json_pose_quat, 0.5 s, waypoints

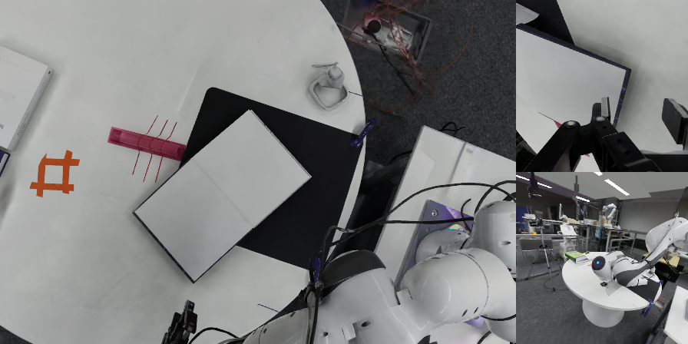R 541 348 107, 17 -64 -74, 28 76 -59, 49. Camera 469 117 1360, 3 -11 -99, -92 -39 1
{"arm": {"position": [0.541, 0.348, 0.107], "rotation": [0.130, 0.103, 0.928, -0.333], "gripper": 0.049}}

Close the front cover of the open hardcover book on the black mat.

{"arm": {"position": [0.564, 0.322, 0.030], "rotation": [0.154, -0.089, 0.863, -0.474], "gripper": 0.050}}
